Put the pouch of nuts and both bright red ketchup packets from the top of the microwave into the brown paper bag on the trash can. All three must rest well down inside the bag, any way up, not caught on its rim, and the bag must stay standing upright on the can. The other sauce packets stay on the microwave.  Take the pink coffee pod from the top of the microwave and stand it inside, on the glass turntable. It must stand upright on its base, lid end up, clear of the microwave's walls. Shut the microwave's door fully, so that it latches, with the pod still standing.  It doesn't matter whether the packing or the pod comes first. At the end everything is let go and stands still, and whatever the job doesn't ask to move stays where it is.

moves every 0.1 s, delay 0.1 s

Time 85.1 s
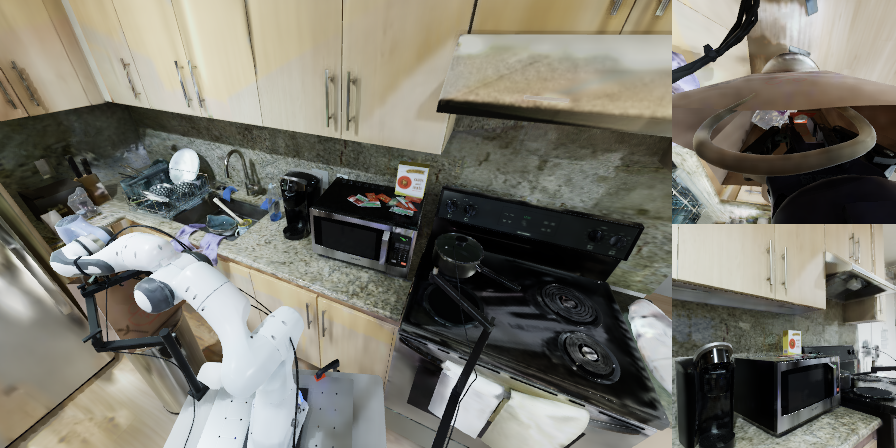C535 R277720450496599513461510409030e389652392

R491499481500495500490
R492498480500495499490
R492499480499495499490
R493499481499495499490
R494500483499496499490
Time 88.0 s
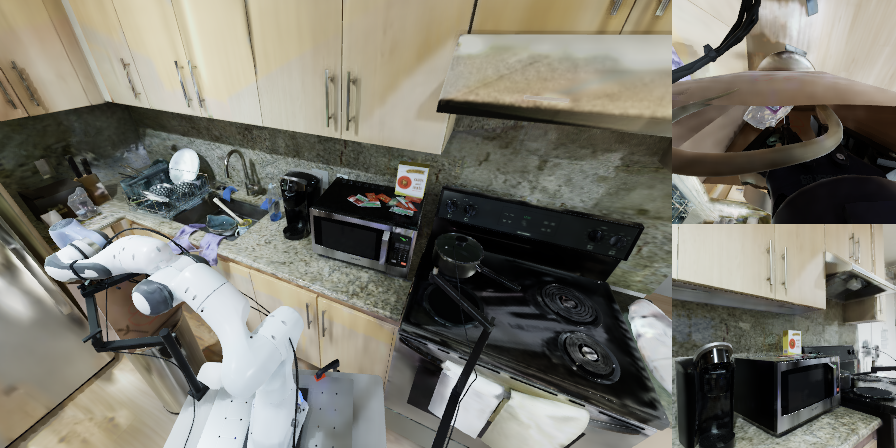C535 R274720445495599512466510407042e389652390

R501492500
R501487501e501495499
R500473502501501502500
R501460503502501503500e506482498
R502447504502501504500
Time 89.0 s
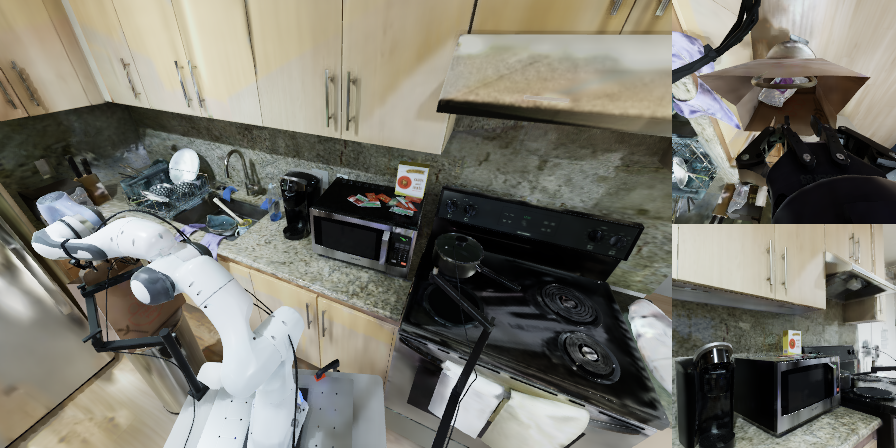C535 R275683450482596519462511408042e397635390

R539427512497501505500
R551436520496502504500
R565455533496506502500
R574470542496509501500
R578481547496510500500
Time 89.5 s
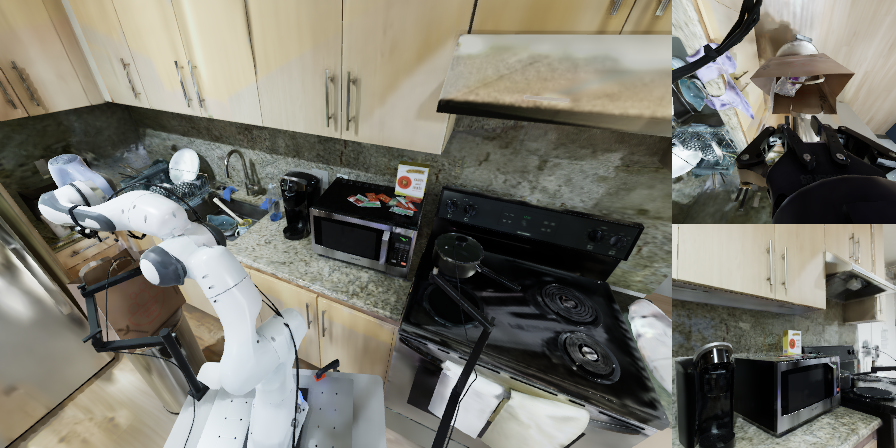C535 R295660463478595520454507412042e411620391

R577484549497511500500
R575484550497511501500
R574482550498512501500
R573481550498512502500
R574481549498512502500
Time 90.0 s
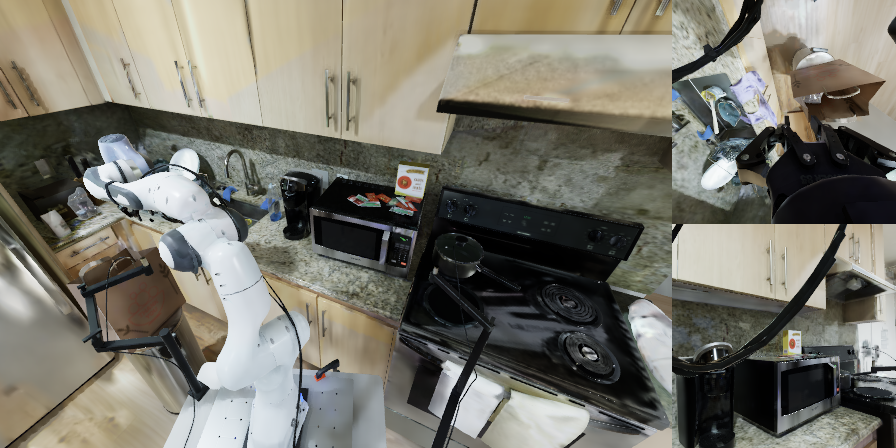C535 R322653483482596522440507420042e424611391

R576483545498512502500
R578484542498512502500
R582488535497512502500
R584490531497512502500
R586494524497512502500
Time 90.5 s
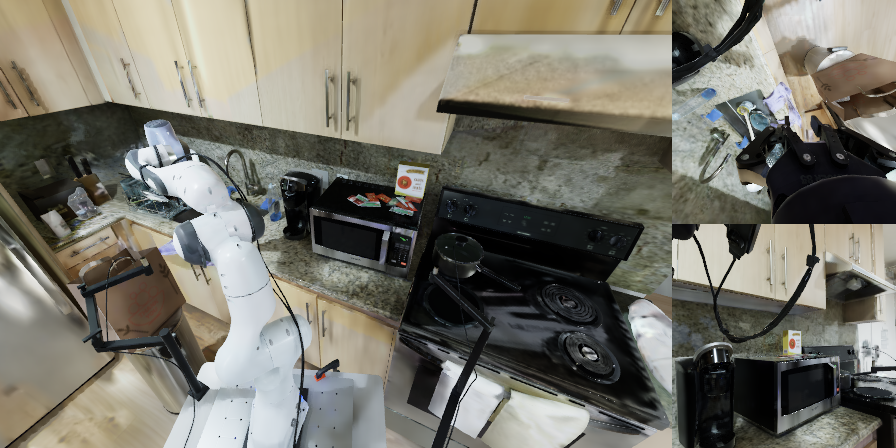C535 R354648501485596525425506434042e435605390

R588496519498513503500
R588499514498513503500
R589500511499512503500
R589501510499512503500
R588501510500512504500
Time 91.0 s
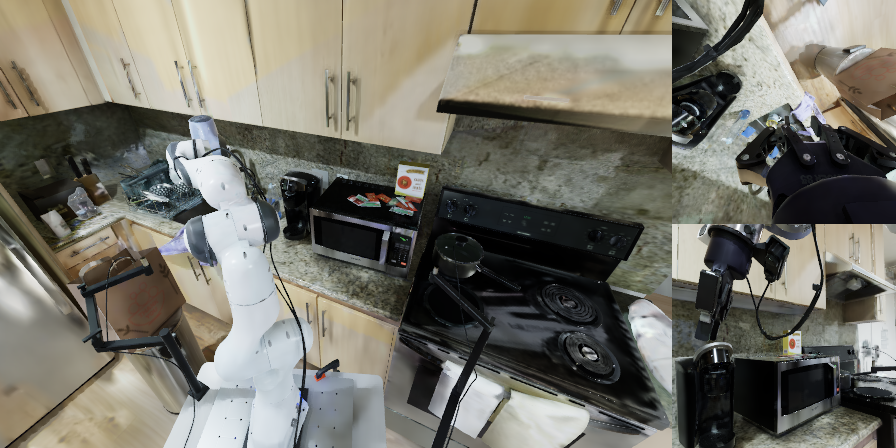C535 R394647509491596525413505451042e447600383

R587501511500512504500
R587501512500512504500
R586501512500511504500
R586501513501511504500
R586500513502510504500
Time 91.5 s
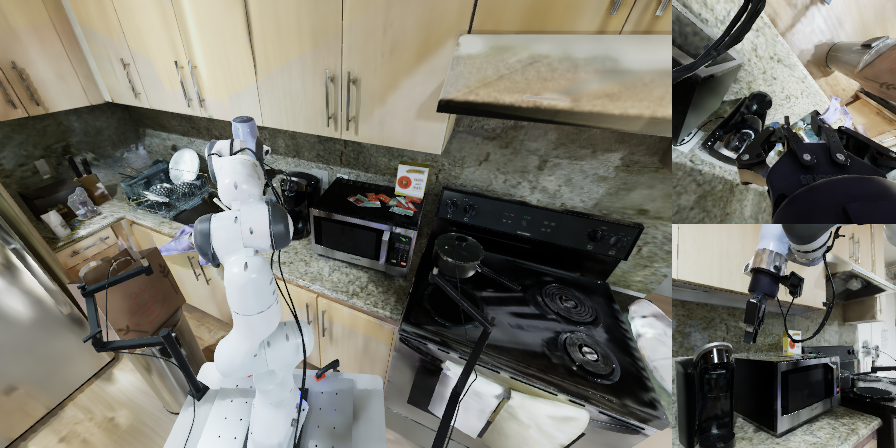C535 R431649513495596526405503469042e455597377

R586499512503509504500
R586499511504507505500
R586498510505506505500
R587498508507504505500
R587498506508503504500
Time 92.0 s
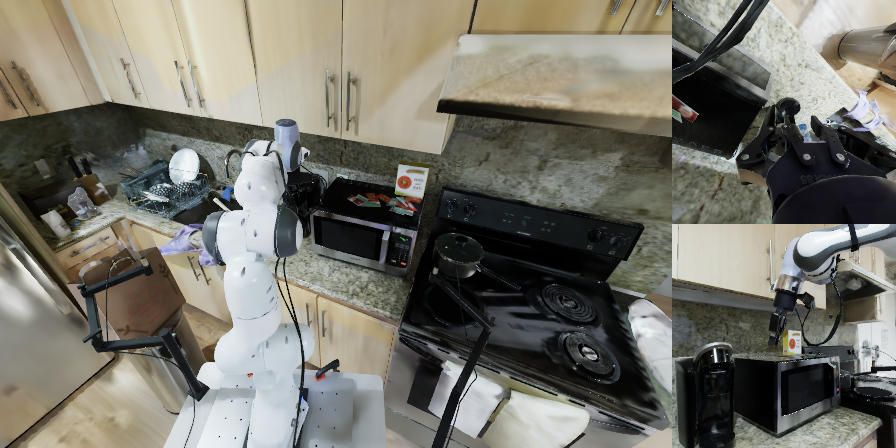C535 R464651515495595530402501480042e460596375

R587498504509501504500
R587497503509500504500
R588497502511499504500
R589496501512498504500
R590497501513497503500
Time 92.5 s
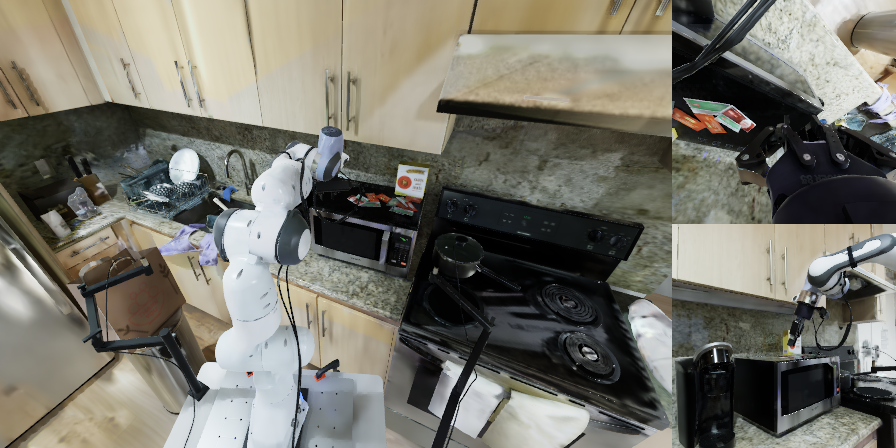C535 R500652512492591540401498484042e465596373

R590497501513496502500
R592498503513496502500
R593498506513496501500
R596497509513496500500
R597496512513495500500
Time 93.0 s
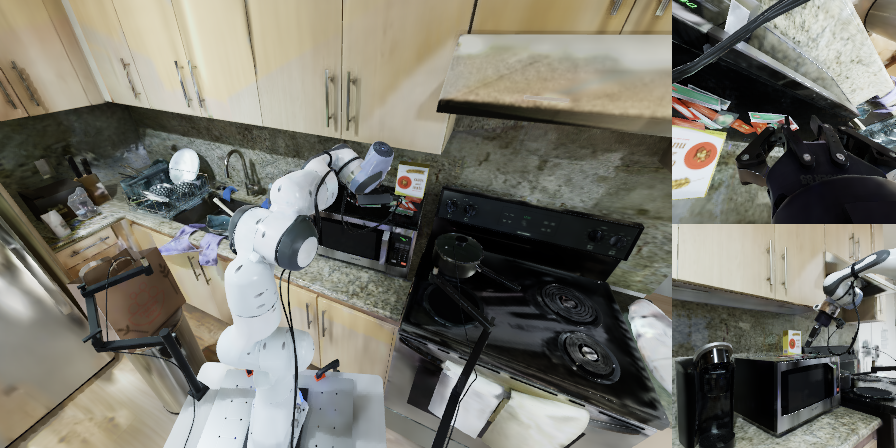C535 R535653506486583554402495483042e472598377

R594497518512494500500
R593497524512494499500
R590499534511493499500
R588500542511493498500
R579505548509492498500
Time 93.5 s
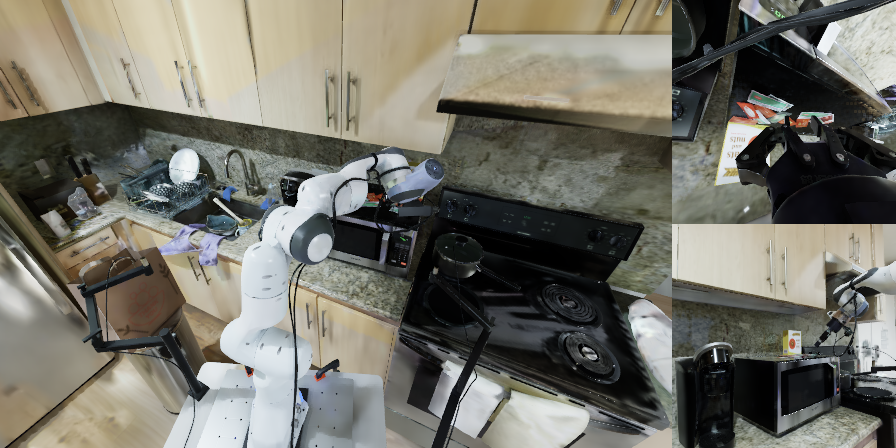C535 R573653506483571568402494482042e486609391

R571510551508492498500
R547516549505492497500
R527519544503492497500
R509514538502492497500
R499506532502492497500
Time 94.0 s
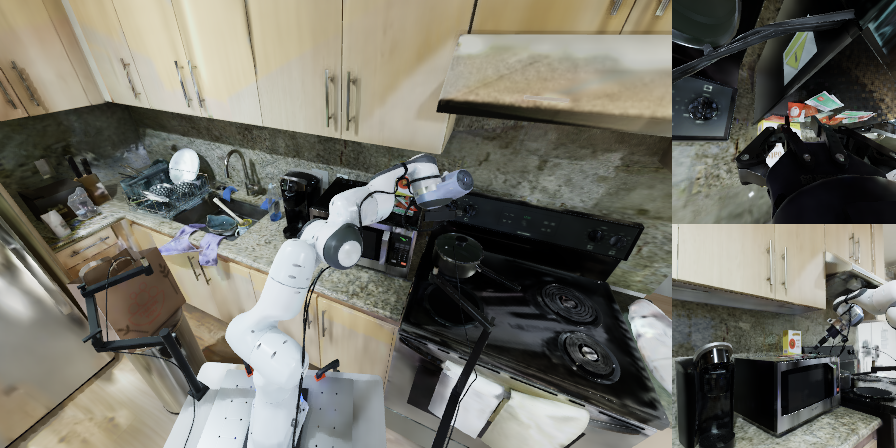C535 R590660515482568571402494481042e501623401

R495499525502493497500
R494495519501494498500
R494494516501495499500
R494495514501495499500
R494497514501495499500
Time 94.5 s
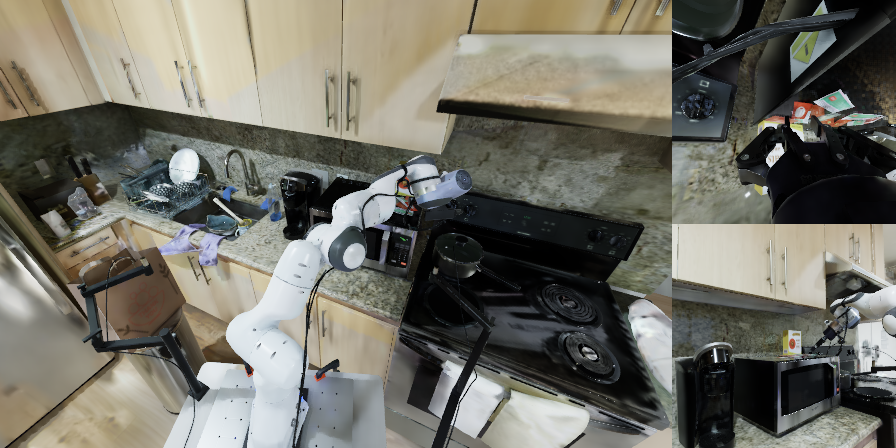C535 R590660518482568571402496479042e504628404

R494499514501495499500
R496497514501496499500
R497493513502497498500
R498487511502497497500
R498483508502498497500
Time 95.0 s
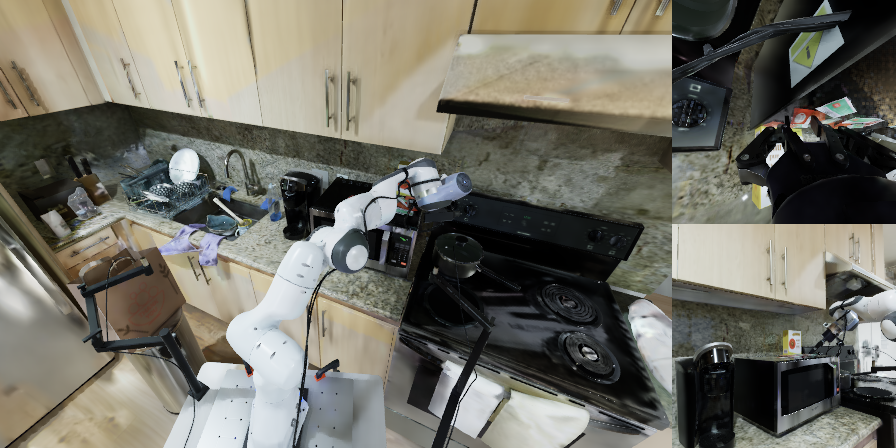C535 R589664520478568570403494476042e505631405

R498483504502499497500
R499488501
R500495499
R500499498
R500501497
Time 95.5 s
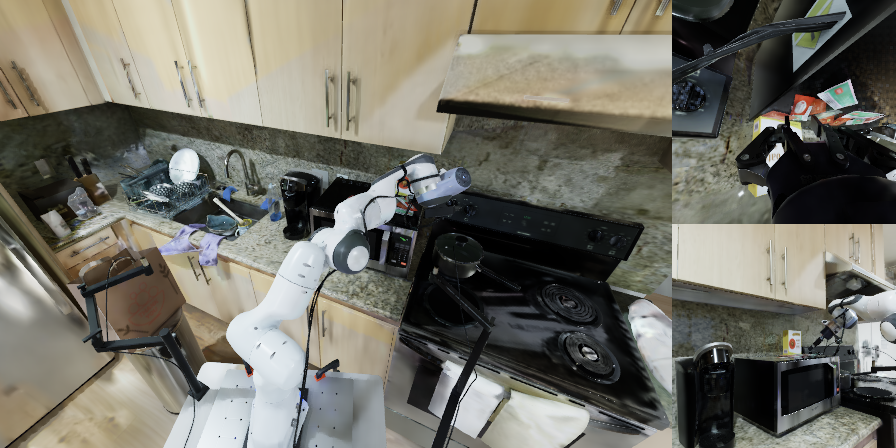C535 R588660522479567571403497474042e506632405

R499501498
R499501498
R499501498
hold
hold
hold
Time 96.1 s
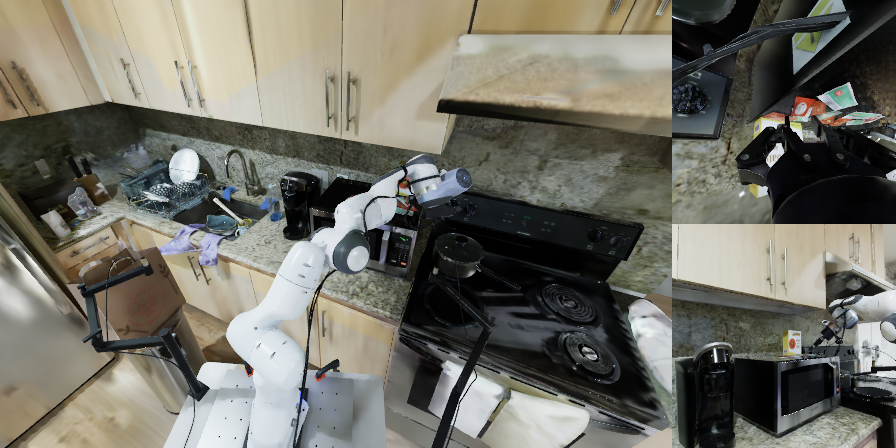C535 R589660521479567571403497475042e506631405

R498499501
R499500502
hold
R501501501
R502501500
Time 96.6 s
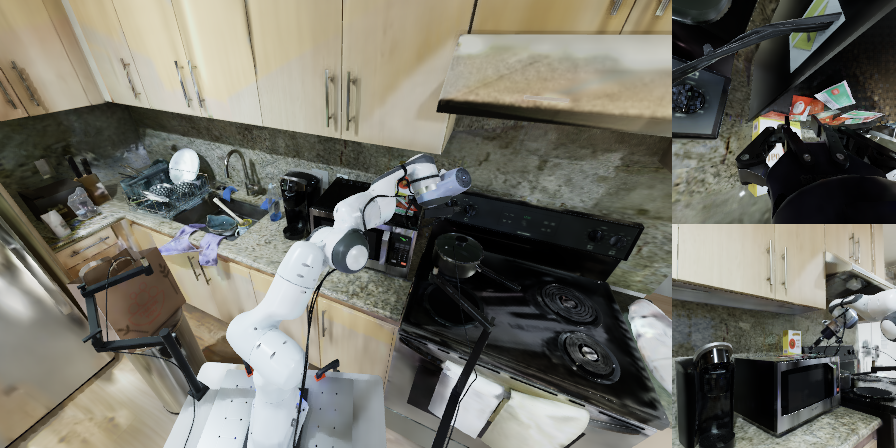C535 R588660521479567571403496475042e505630405

R502501500
hold
hold
hold
R501503500
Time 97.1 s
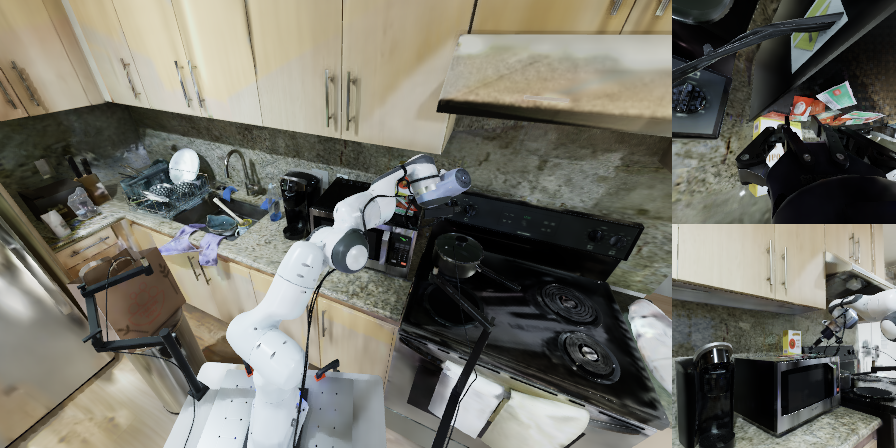C535 R588660521479567572403497475042e505630405

R501505500
R500508500
R500511500
R499511500
R499509500
R499507500
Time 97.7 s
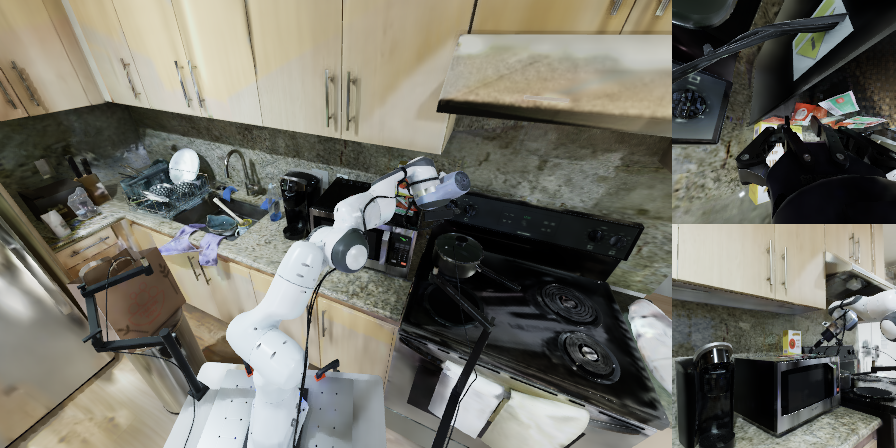C535 R589664521480567571403497475042e505630405

R499506500
R498506500
R498506501
R498506501
R498507501
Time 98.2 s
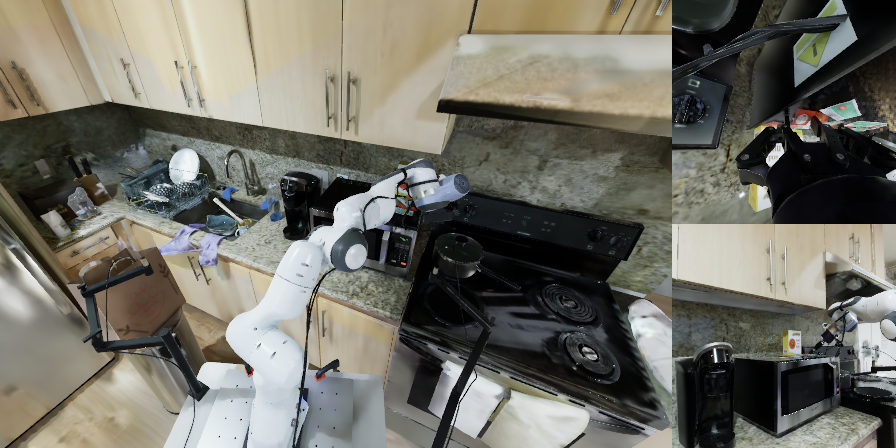C535 R589665521480567571403498475042e504630405

R498507501
R498507501
R498507501
R498507501
R498507501
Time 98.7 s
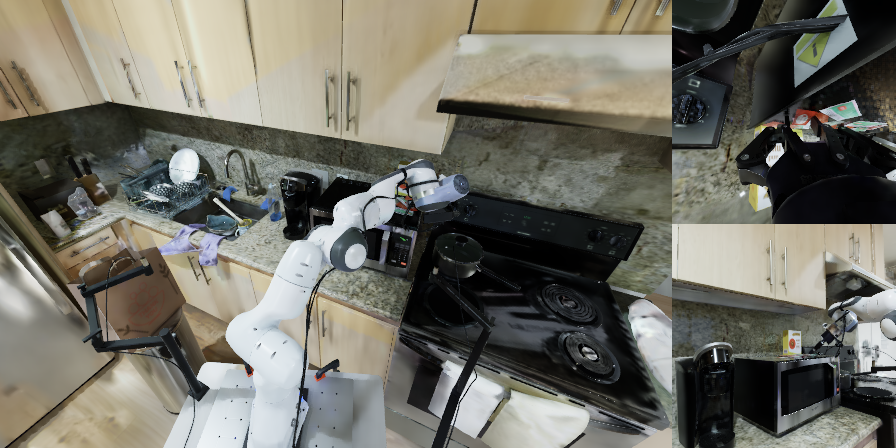C535 R589666521480567572403498475042e504630405

R498507501
R498507501
R498507501
R498507501499499501460
R498507501499499501460
R498508501499499501462
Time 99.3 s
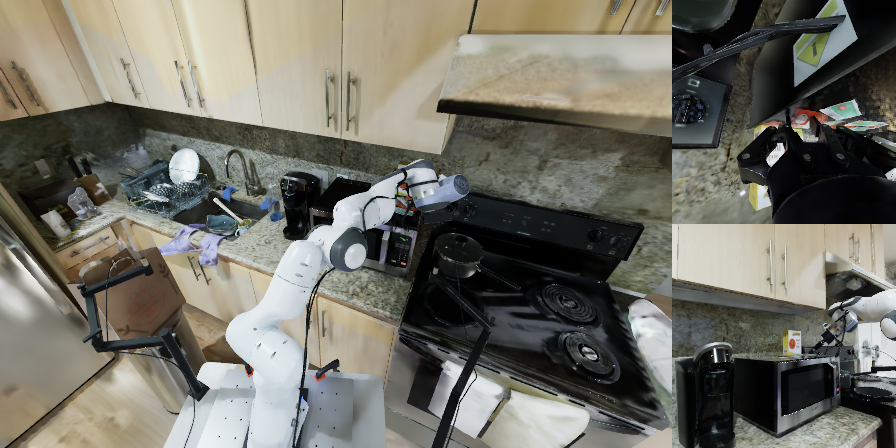C535 R588665521480566572403498475027e504629405

R499509500499499501472
R500509500499499501475
R500509500499499501475
R500508500499499501475
R500508500
R500509500
R500508500
R500508500
R500505500
R500501500
R500490498
R500479497
R502470490
R503463483
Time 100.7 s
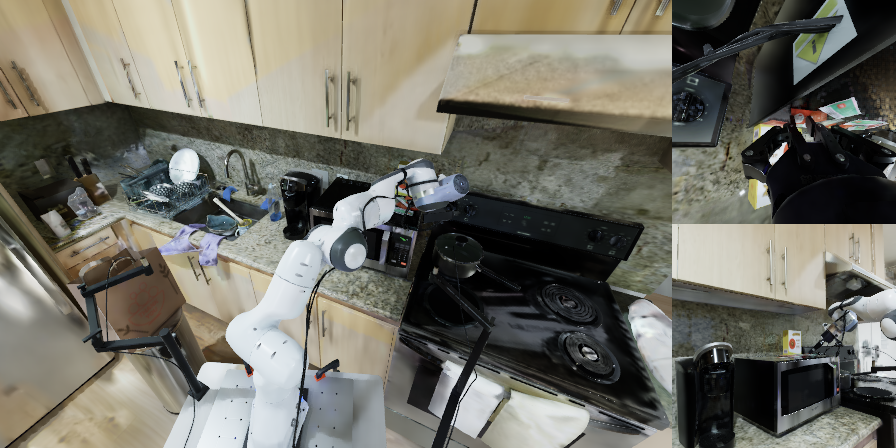C535 R588662521480566572403498475025e504629404

R504466481
R503471482
R501480488
R499487493
R498491497497500501490
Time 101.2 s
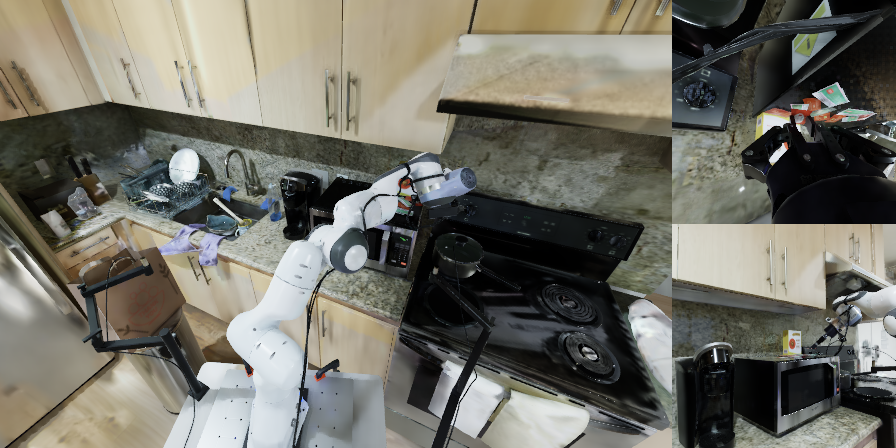C535 R590656517480565573403498474025e505627402

R498493497497500501490
R498492498
R498492498
R500492498
R501495498
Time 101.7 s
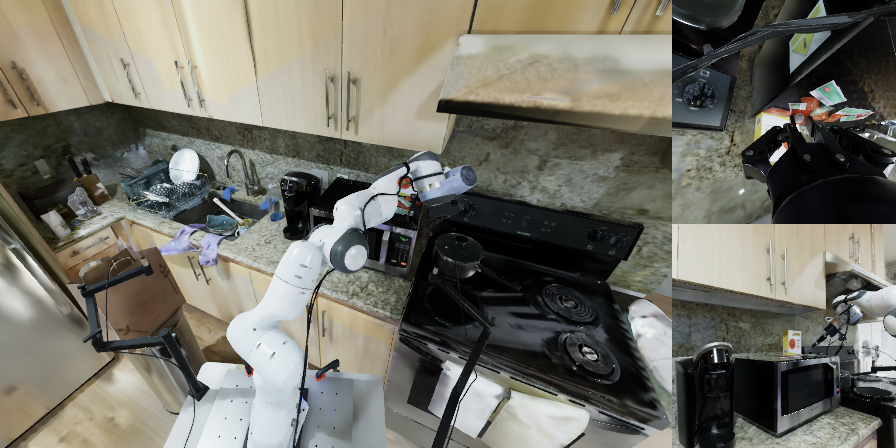C535 R589654516479567571403497474025e505627402

R503498499
R503502500
R502503502
R501503502
R500502502
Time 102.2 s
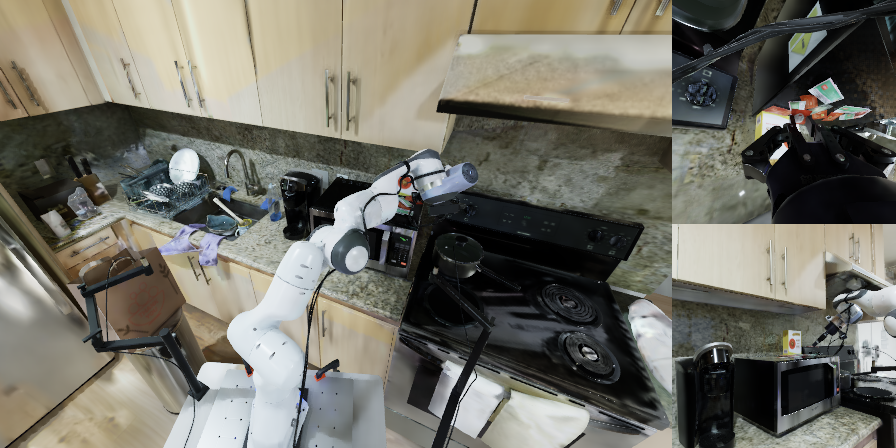C535 R590654515479567571403497475025e506628402

hold
hold
R500498501
hold
hold
hold
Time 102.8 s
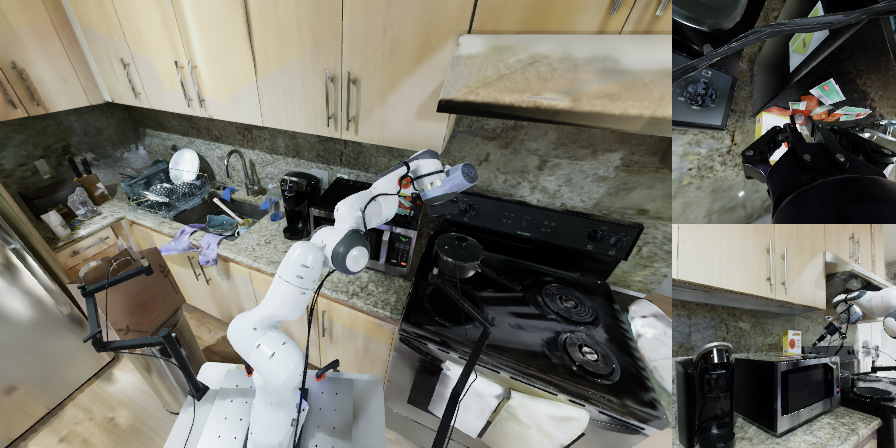C535 R589654516479567571403497474025e503626402

hold
R492499498
R483499496498501500490
R459498490495501499490
R436497485492502498490
R414494481490503497490
R398493476489503498490
R389496476489503499490
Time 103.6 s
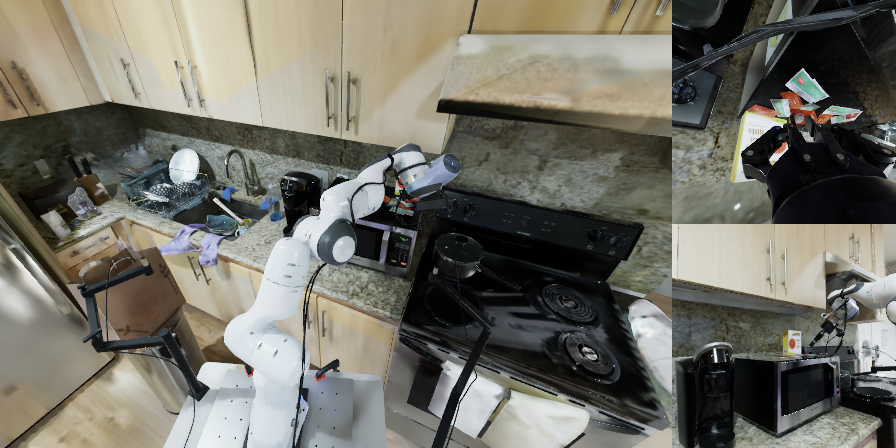C535 R571652517483576563403499476025e491616399

R387502477489503499490
R389506481490503499490
R391509486490502499490
R393510490490502500490
R395509493490502499490
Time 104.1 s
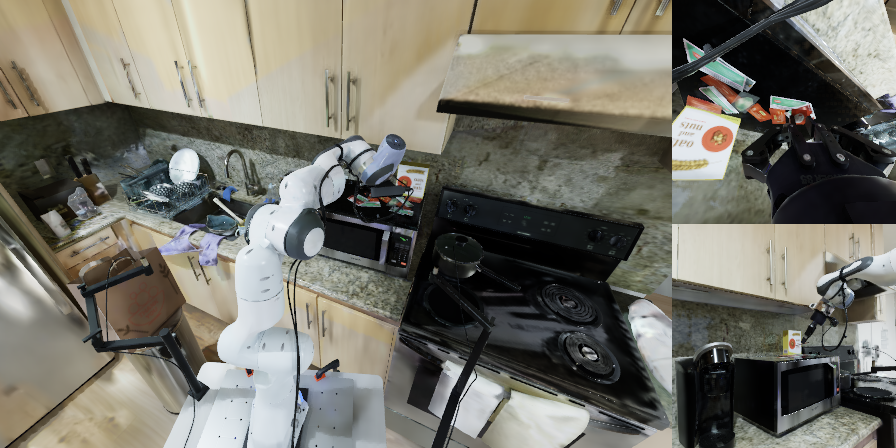C535 R528649516489586550402499480025e471600384

R398508495490502499490
R399507496490502498490
R401506496491500498490
R402506495491499498490
R403506492491498498490
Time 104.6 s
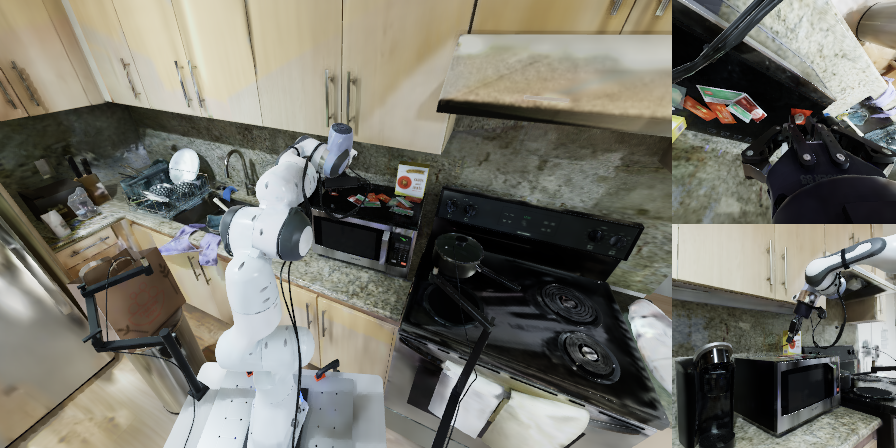C535 R489648520492592539402499482025e463597378

R403506489491496498490
R404505487492495498490
R405504486492494498490
R406502484493492498490
R406501484494491497490
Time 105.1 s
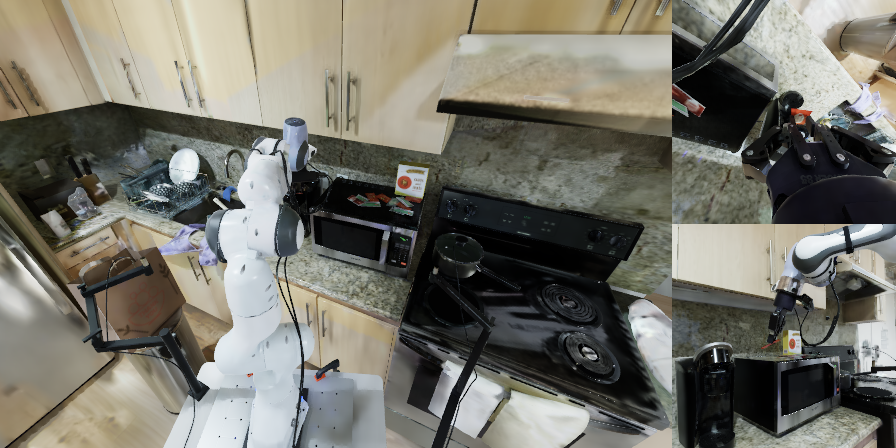C535 R454648519492594532403500477025e458597377

R407501483495489497490
R407502483496488497490
R408503483497486497490
R408504483497485497490
R408505483498485497490
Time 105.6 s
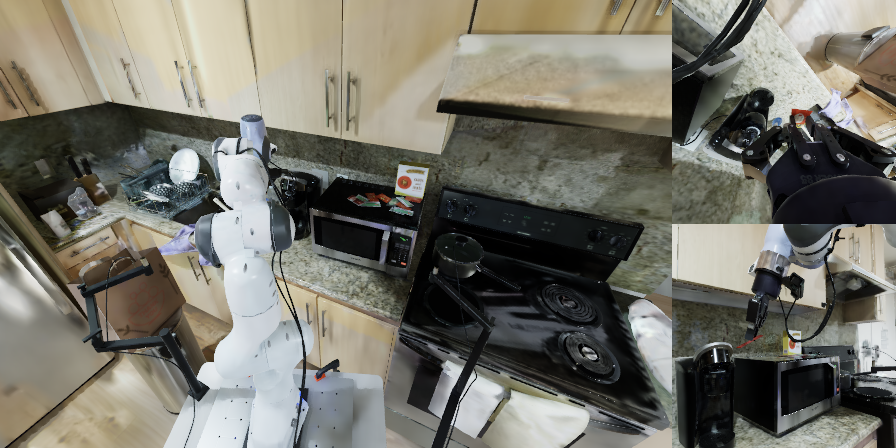C535 R417646513489595529407500463025e453597378

R408504484498484497490
R407504484499484497490
R407503484499484497490
R407504484499484497490
R407504483499484497490
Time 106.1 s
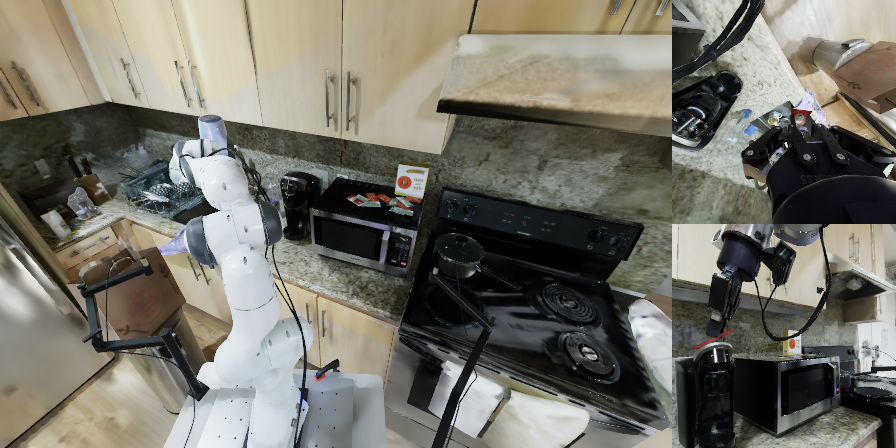C535 R377645506483595526417501444025e443601383

R408507480499484496490
R409509477499484496490
R411512471500484496490
R413514467500484497490
R417517460500484497490
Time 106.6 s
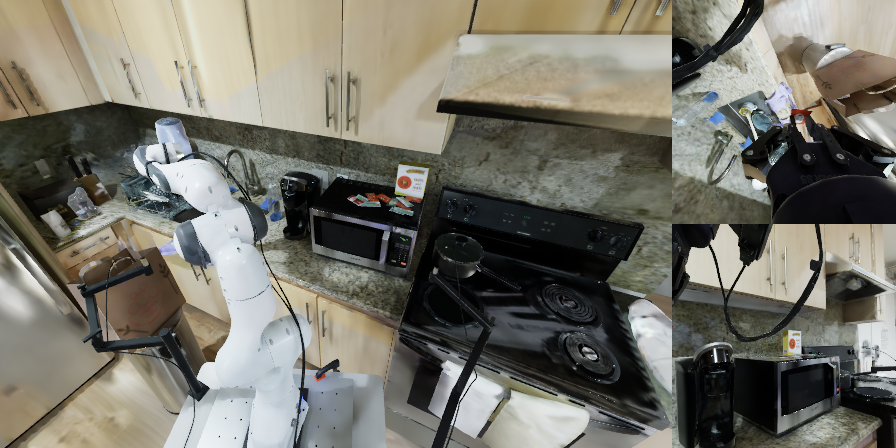C535 R342648495479595523430502429025e433606389

R421519455500484497490
R425521451500485496490
R427523448501485496490
R427524446501485497490
R427525445501485497490
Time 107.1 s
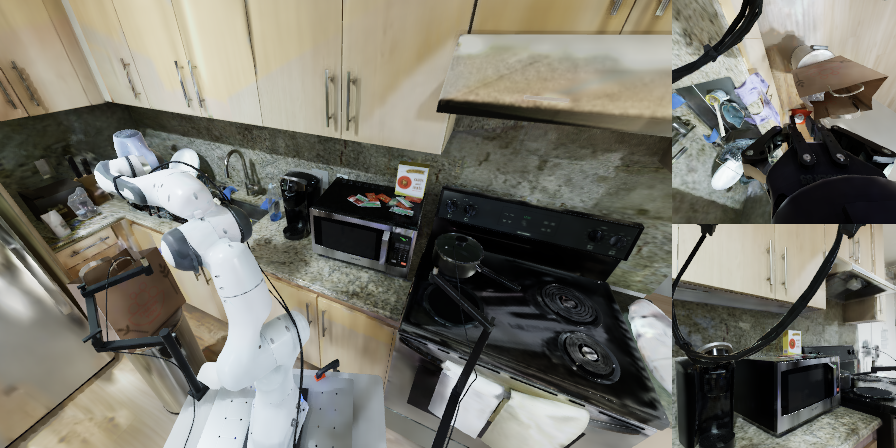C535 R314655476477596519443503418025e422611390

R427525445502485498490
R426525446502485498490
R427530449502485498490
R429535451503486497490
R438547460502489495490
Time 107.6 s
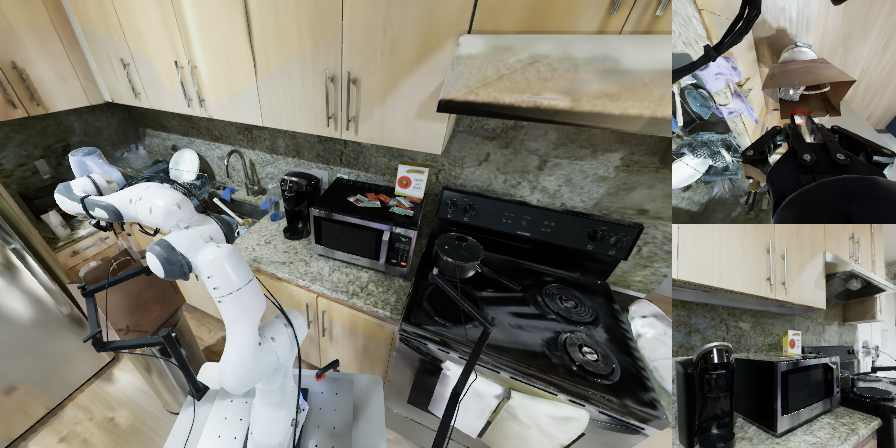C535 R289665457476596516458504410025e410620389

R447557467502492494490
R459566477502494492490
R468570483502496491490
R476568487502497491490
R481565487501498491490
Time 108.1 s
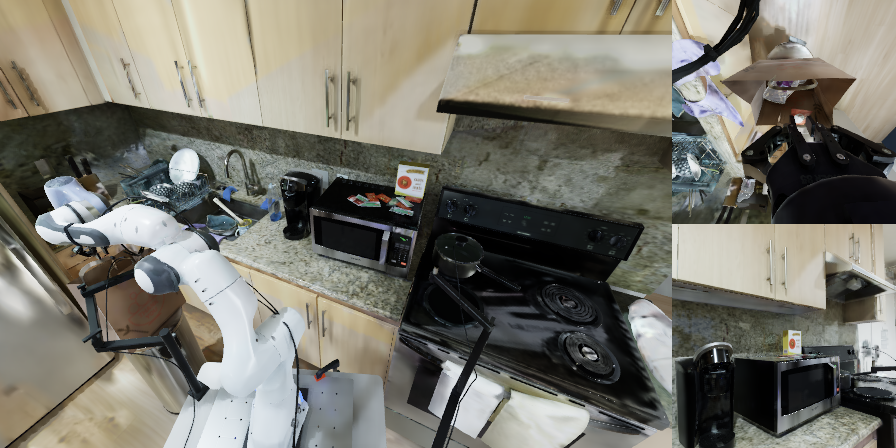C535 R277689450483597515461507408025e398634390

R487560487501497492490
R491555487501497492490
R494552487501497493490
R495549487500497493490
R495543487501497494490
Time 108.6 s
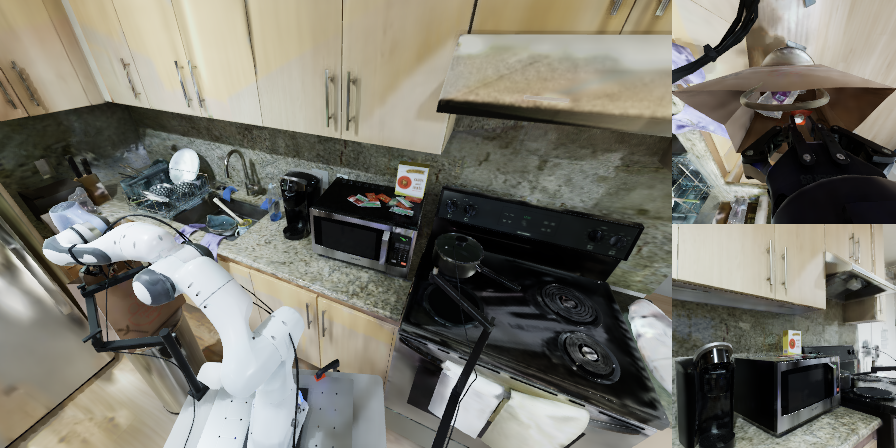C535 R276709449490599512461507408025e392644391

R495538488501497495490
R495528488502497496490
R495519489502496497490
R494510490503496498490
R494504490503496498490
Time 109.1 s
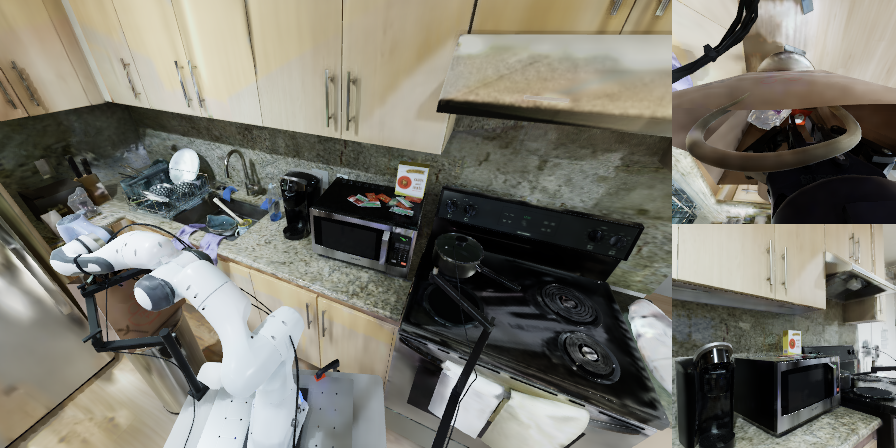C535 R276719448493599510461506408025e390650392

R494502490503496498490
R494502490503496498490
R495503489503496498490
R496504489503496497490
R497503490503496498490
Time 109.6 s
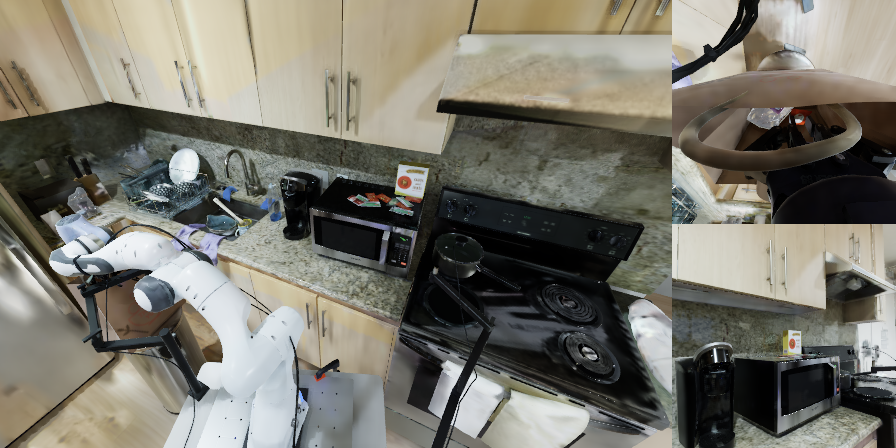C535 R275719446493599511463508408025e389651391

R498502494502497498490
hold
R502500502
R503500503
R502500502
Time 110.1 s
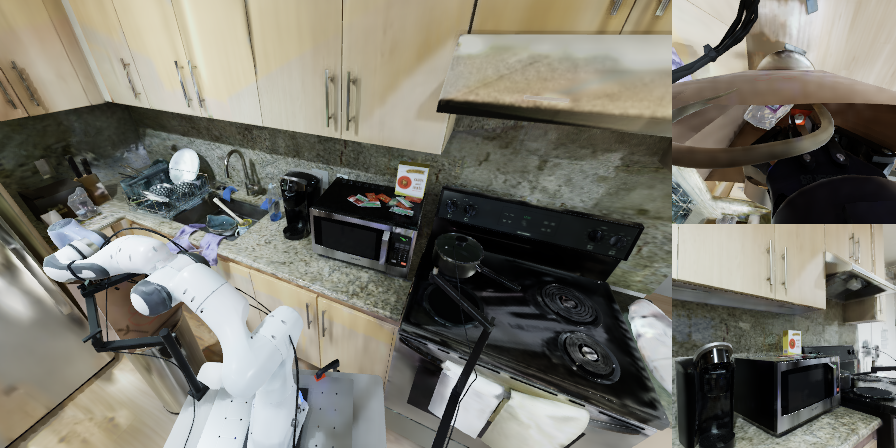C535 R274720445494599513465510407025e389651390

hold
hold
hold
hold
hold
R499500498499500501521
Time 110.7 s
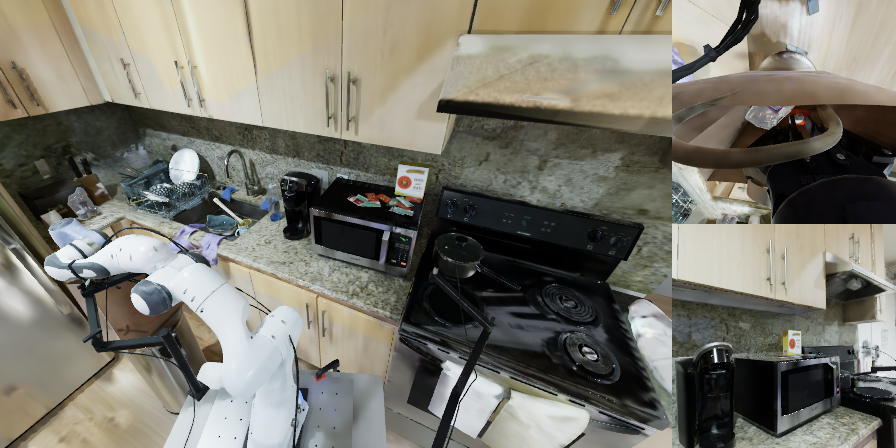C535 R275720446495599513465510407025e389651390

R499500498499500501521
R499500498499500501521
R499500499499500501512
hold
hold
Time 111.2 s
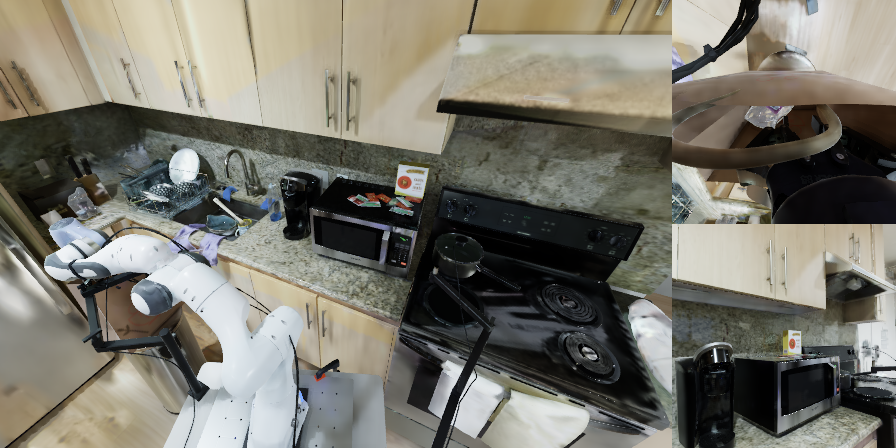C535 R274720446494599512465510407046e389651390

hold
hold
hold
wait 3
R500495500
R501490501
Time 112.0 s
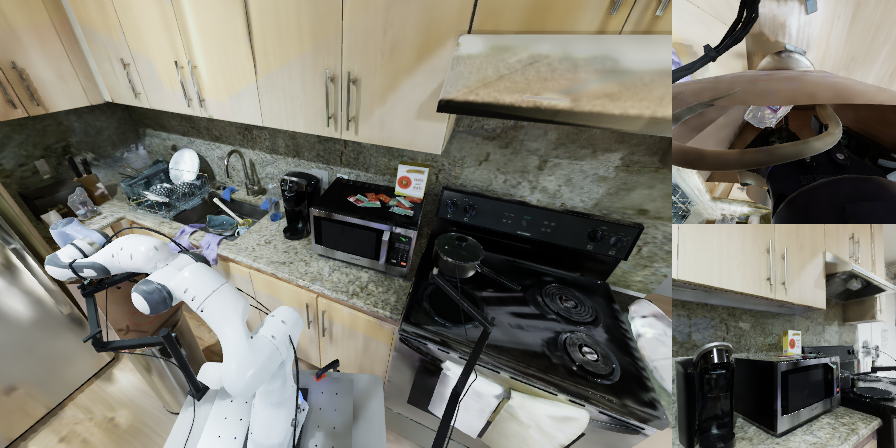C535 R274720445494599512465509407046e389650390

R501475502502500502500
R500461503503500503500
R501447504503500504500
R504440504503500503500
R508436504503500503500
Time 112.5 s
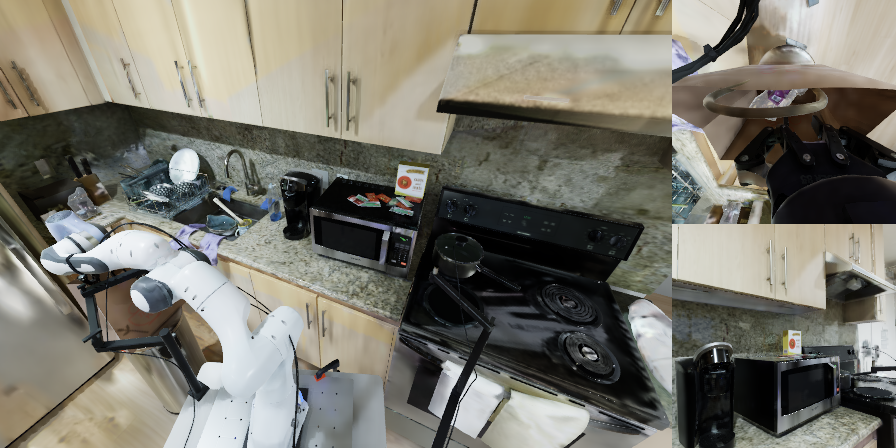C535 R272707447488598515464510407046e391646390

R512435504502500503500
R518433505500500503500
R523431506499500503500
R527431506498500503500
R529432506498500503500
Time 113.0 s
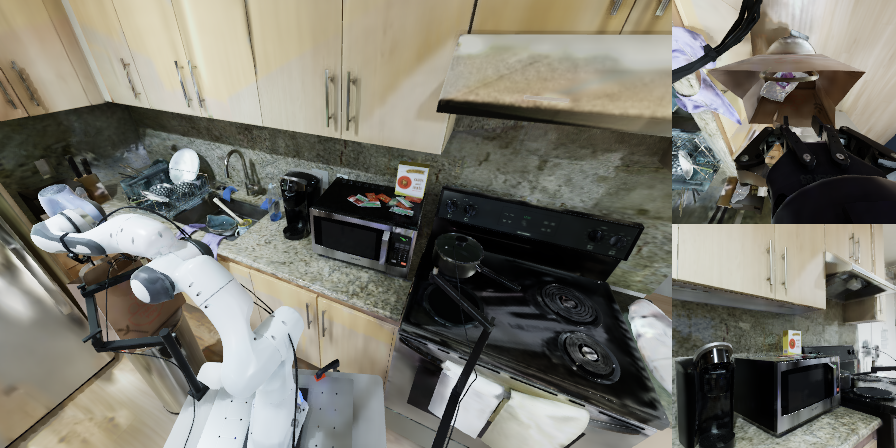C535 R275678452478596517463508407046e396635390

R527441504498499502500
R524450502498499502500
R519466499
R515478498
R511491496
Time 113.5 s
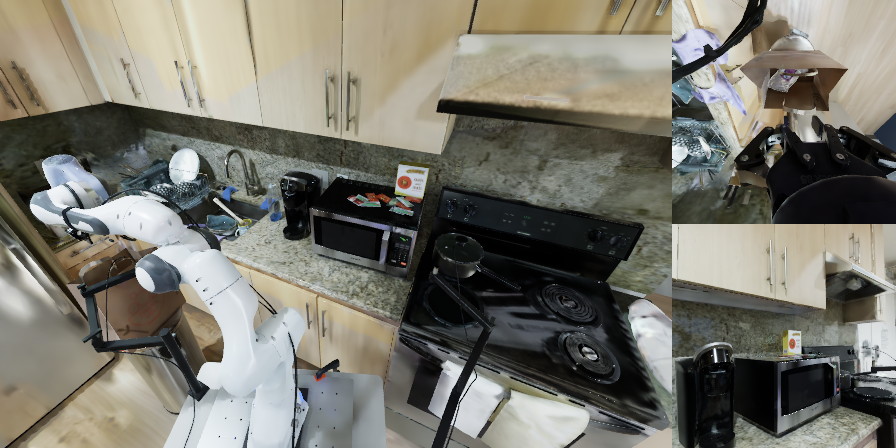C535 R281661454474595516464506407046e401629390

R508497496
R506500496
R506500497
R506499497
R506499497
R505498498
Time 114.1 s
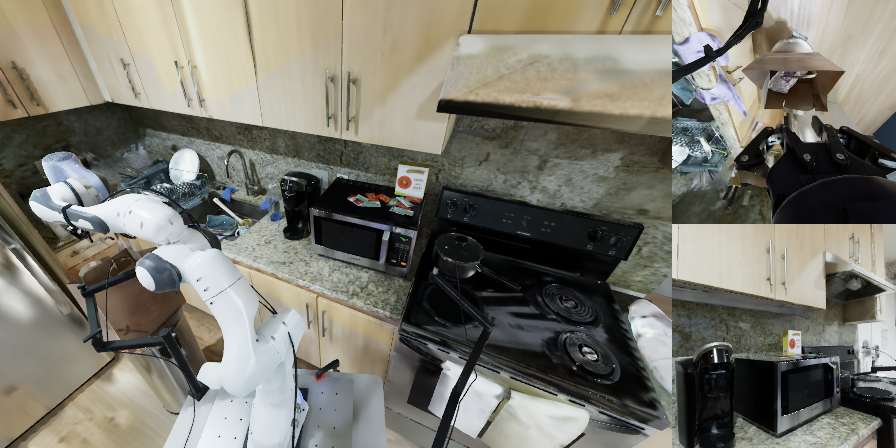C535 R282661454475596516464506407046e402628390

R503497499
R502497500
R500498500
hold
Re502497500
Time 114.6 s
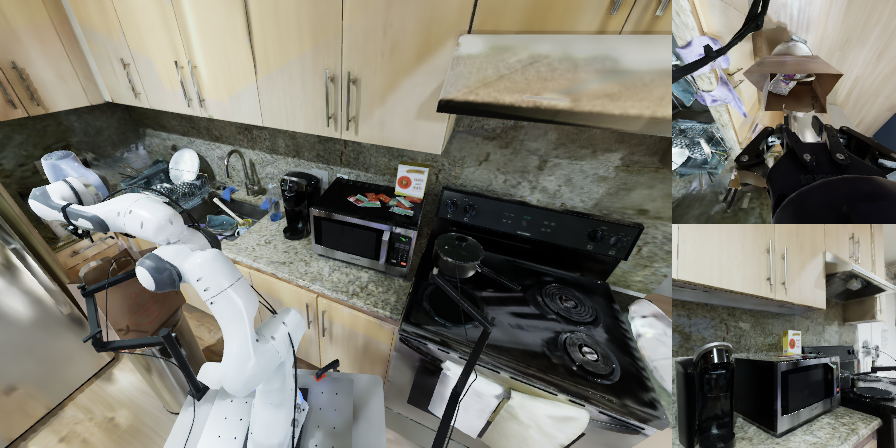C535 R283661453476596515464506407046e402628390

Re502497500
Re502497500
Re502497500
Re502497500
Re502497500
Re502497500
Re502497500
Re502497500
Re502497500
Re502497500
Re502497500
Re503497500
Re503497500
Re503496500
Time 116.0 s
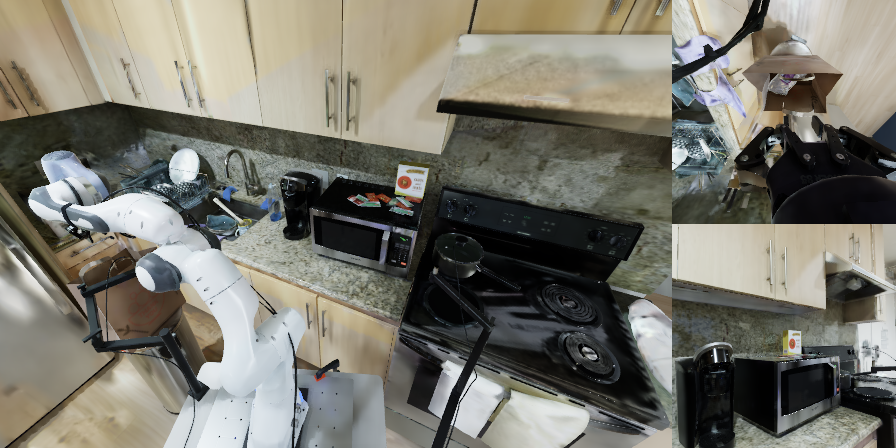C535 R282661453476596515464505407046e402628390

done
